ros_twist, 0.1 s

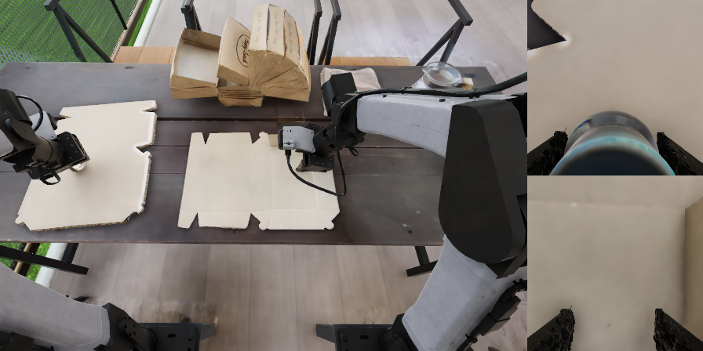R 397 -84 21, 16 40 -90, 99 -1 17, 51. L 377 474 46, 41 27 -87, 55 -83 0, 56. Camera 56 8 552, 49 0 -87, 1 -100 0

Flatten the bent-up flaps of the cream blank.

right_twist: {linear: {x: 0.008, y: 0.006, z: -0.003}, angular: {x: -0.01, y: 0.36, z: 0.00}}
right_gripper: {position: 0.078}
left_twist: {linear: {x: -0.027, y: -0.016, z: 0.035}, angular: {x: -0.04, y: 0.03, z: 0.00}}
left_gripper: {position: 0.069}
